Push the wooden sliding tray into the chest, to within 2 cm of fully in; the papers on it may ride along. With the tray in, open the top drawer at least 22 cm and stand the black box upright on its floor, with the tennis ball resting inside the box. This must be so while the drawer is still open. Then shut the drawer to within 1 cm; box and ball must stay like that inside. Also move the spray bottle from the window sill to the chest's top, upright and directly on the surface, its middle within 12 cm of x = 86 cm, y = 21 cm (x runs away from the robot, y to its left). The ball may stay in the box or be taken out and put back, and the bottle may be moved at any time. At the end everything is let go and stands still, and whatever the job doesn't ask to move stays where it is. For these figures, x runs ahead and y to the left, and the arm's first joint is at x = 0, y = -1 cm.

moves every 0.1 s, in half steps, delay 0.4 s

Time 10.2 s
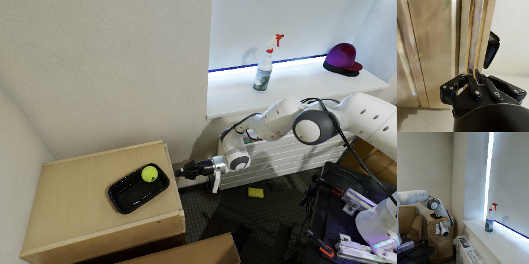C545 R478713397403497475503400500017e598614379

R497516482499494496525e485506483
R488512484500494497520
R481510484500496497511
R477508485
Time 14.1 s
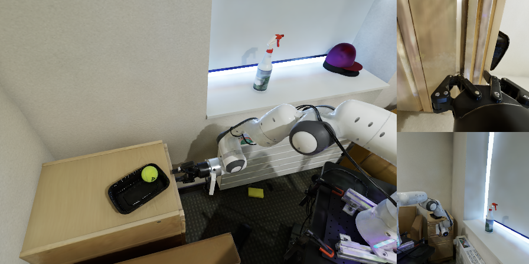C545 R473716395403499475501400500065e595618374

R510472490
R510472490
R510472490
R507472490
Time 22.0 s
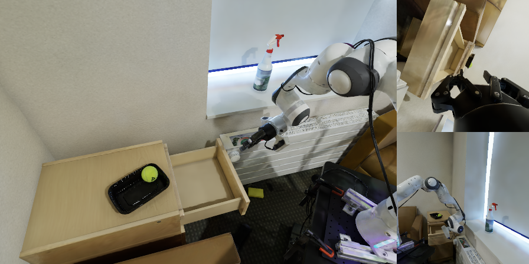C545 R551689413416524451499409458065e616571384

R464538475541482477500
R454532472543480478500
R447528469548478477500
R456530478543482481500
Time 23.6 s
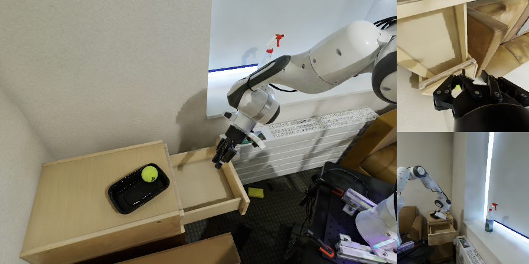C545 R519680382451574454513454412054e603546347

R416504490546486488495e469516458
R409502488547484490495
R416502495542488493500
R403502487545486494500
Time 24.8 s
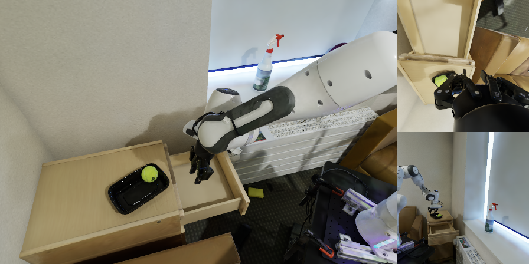C545 R498673364477596482538492408049e598545327

R373532490541482502500
R378534490538482501500
R384532488534482502500
R390530486531484502500
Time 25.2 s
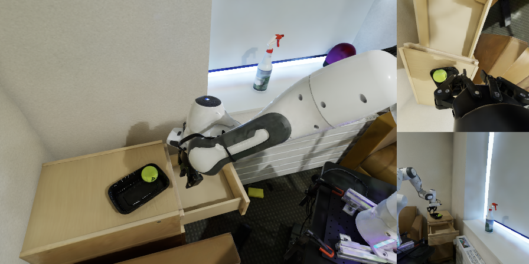C545 R489675361483598496546504412049e592551321

R404526489525488504500
R410524487522488506500
R417522485519488506500
R420520482519488506500
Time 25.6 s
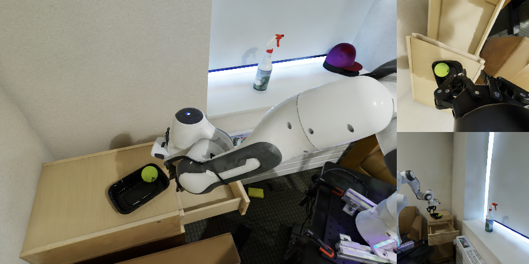C545 R480677360486599507553513416049e587558316

R421520481519490506500
R422520478518490507500
R422522475518490507500
R424522474518490507500
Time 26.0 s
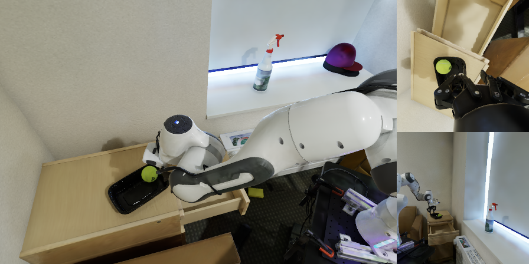C545 R477679360487599511556517419049e584562314

R429520475516490508500
R435518476513492508500
R441516477512492509500
R442514478510492510500
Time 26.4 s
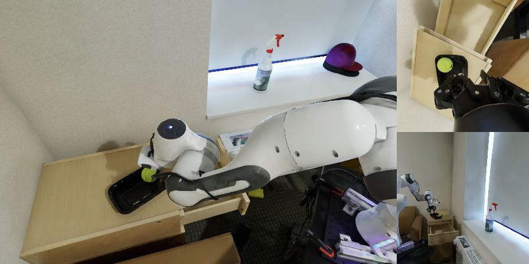C545 R473680360488598515558519421049e583566313

R443512477509494508500
R442512476509492508500
R448514476509494508500
R458514484508494507500
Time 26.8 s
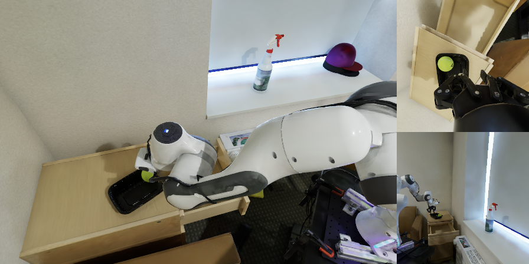C545 R472680360489598517559520422049e582567312

R470510493505496506500
R481504501504498505500
R490498507
R498494507
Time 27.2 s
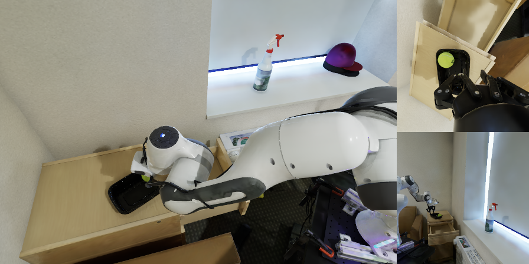C545 R468681357486597519560523424049e581570311

R501492502
R504496499
R505498496
R505498496
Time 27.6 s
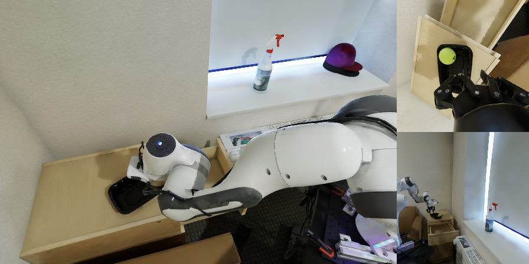C545 R465683358484597521561526425049e579573310

R505498496
R505498496
R505498496
R506498495
R505498494
R506498495
R506500495
R506500498
R504500499
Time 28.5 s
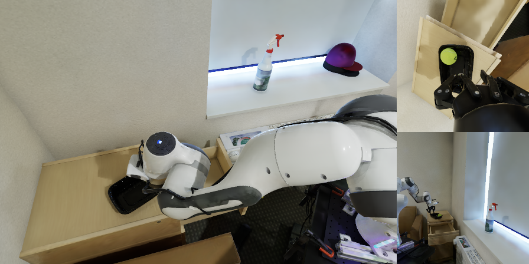C545 R464682358484597521560526425049e579573311

hold
hold
hold
hold
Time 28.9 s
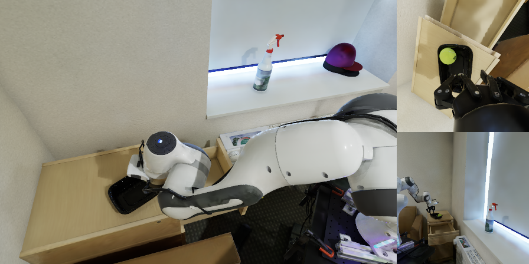C545 R465682357484597520560526424049e580572311

R495528506
R491556512500502500500
R487580520
R479596525
R473586525
R467570519
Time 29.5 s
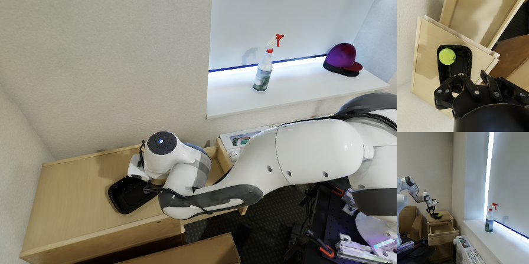C545 R466683357485597519560525424049e579573311

R467548512
R466532505
R470522503
R473518500
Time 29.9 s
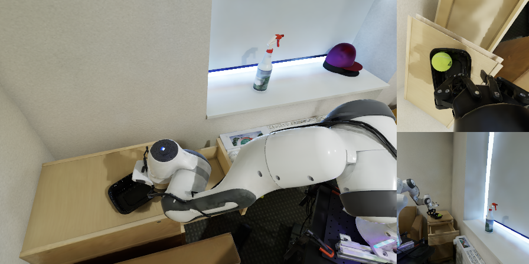C545 R467695360486597520560524424049e577578313

R476516501
R478516501
R478516501500504503460
R481514501500502503460
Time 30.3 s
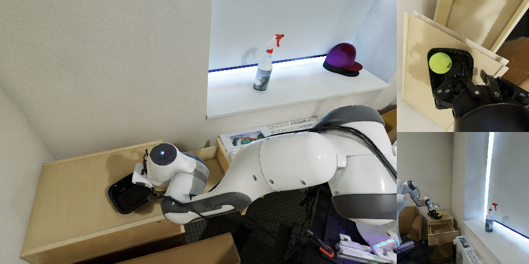C545 R466697361486597520560525424049e576582314

R483508500501502502460
R488502501501500502464
R494496502501500502473
R498494501500500500483
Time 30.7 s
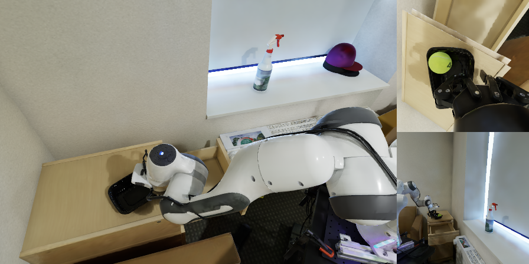C545 R464699361485597520559525423037e576584314

R503494500502500499490
R506498501502500499490
R507498500500500497490
R507500500
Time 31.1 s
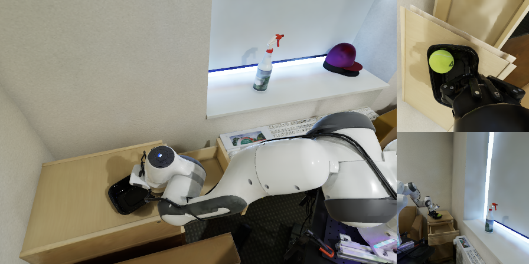C545 R462699361484597520559526423010e575586315

R508500497
R508500497
R508500497
R506480498
R506460498
R505442496
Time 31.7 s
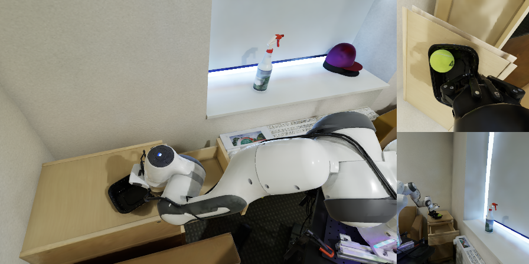C545 R462699361484597520559526424010e575586315

R505426496
R505438496
R509456496
R513474498
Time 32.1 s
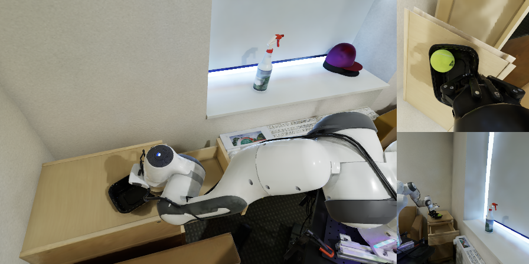C545 R462697362485597521559526424010e575585314

R514486499
R513490500
R512488499
R509486498
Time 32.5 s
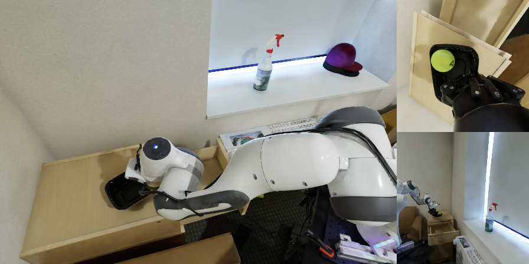C545 R461690361485597521559526423010e576582314

R504488499
R502492499
hold
hold
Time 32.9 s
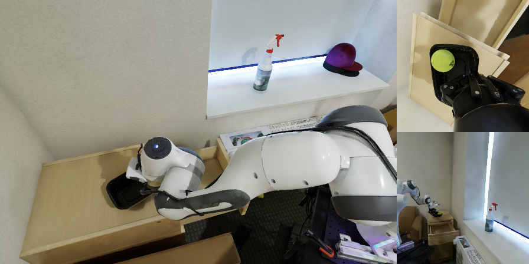C545 R463690361485597520559525423010e576581313

R497504502
R496504501
R494502502
R494502502
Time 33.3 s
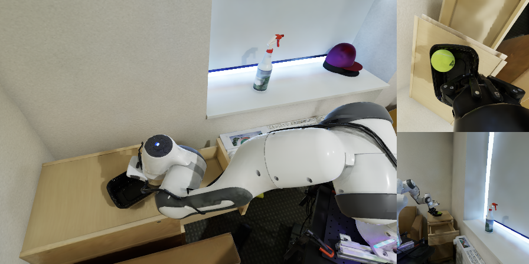C545 R463689361486597520559525423010e577579313

R494502502
R495502504
R497502502
R498502504
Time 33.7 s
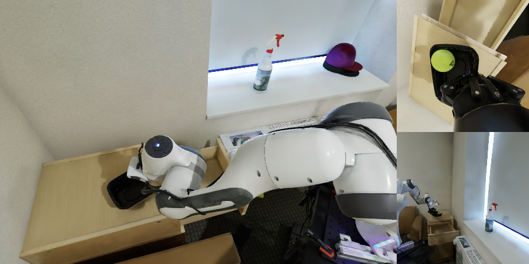C545 R463689361485597520559525423010e577579313

hold
hold
hold
hold
hold
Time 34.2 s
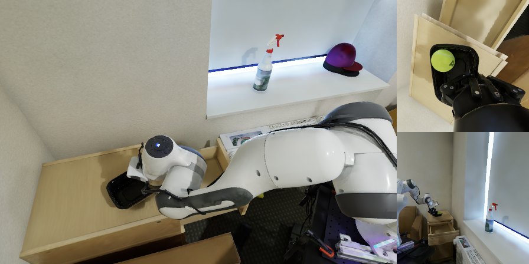C545 R463689361485597520559525424010e577579313

R523500515501506502491
R550498530500510500491
R554498530500510500491
R572492534499514498491
R582486534497516500491
R596484539497518500491
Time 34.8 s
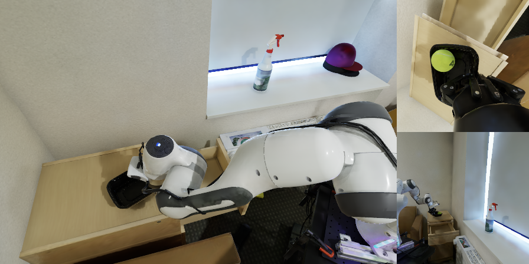C545 R464690363484597521558526423010e577578314

R582482527497514500491
R585482524497516500491
R588484525497516502491
R597484530497518502491
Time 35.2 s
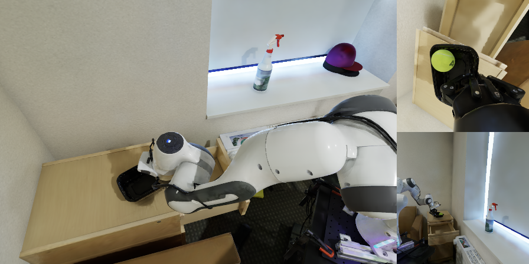C545 R473690370486596523554527420010e579574314

R585486524496516501491
R587484527496516501491e531444502
R589482529497516502491
R595482534497518502491
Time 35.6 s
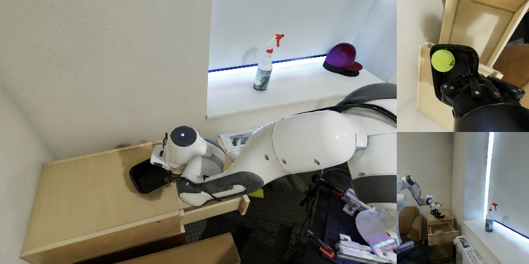C545 R482690374487596524550527418010e581569314

R581484529497516502491
R584484530496516501491
R587484533497518502491
R593484538497520502491
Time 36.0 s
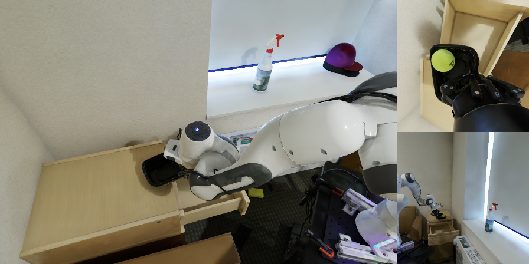C545 R492690380489596524545527415010e584563315

R578484532495516504491
R578492532495518504491e527462520
R581498532495518504491
R589506539495520504491
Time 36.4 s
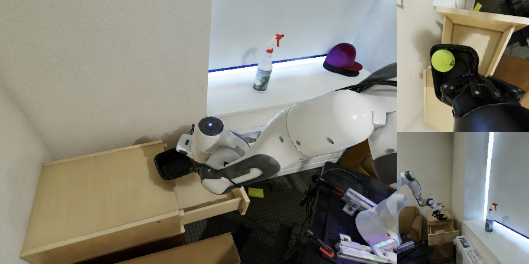C545 R505689386491596526539527412010e587558316

R569504526495516504491
R553526518495514504491
R540548510495512504491
R534560509496510505491
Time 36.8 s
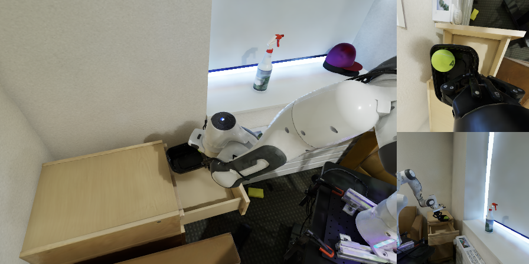C545 R516690392493596526533527410010e589555319

R524578512498508504491
R512590513500508503491
R504588512500506503491
R492592513
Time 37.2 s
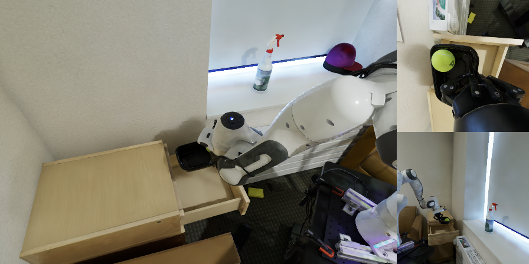C545 R522694394494597525529526408010e589555322

R486596515
R486590518
R481594519501506502491
R477596517501506502491
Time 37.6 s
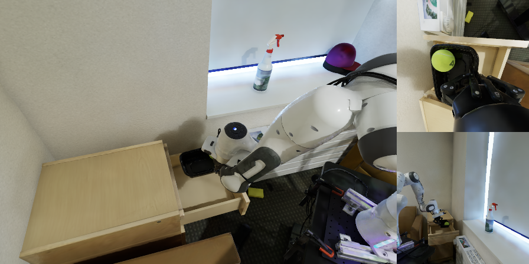C545 R525708393494597524528525407010e585562326

R475584516502506503491
R471588514502506503491
R468592514502506503491
R471576514502508503491e479578515
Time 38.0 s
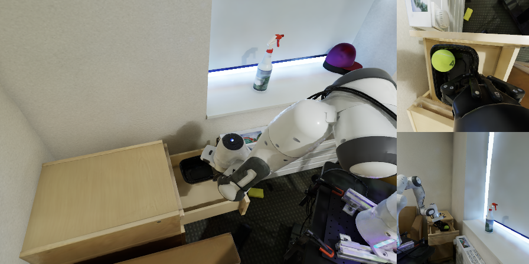C545 R524720393494597524529524407010e580571329

R473576515501508504491e482578516
R477576517502508503491
R484568519502508503491
R487562520502508503491
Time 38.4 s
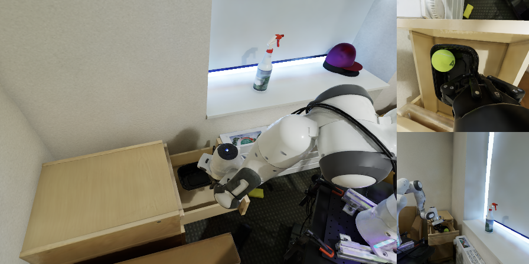C545 R521731392494597524530524408010e577581330

R490544517502508503491
R493528518502508503491
R495516516500508503524
R498512514500508503524
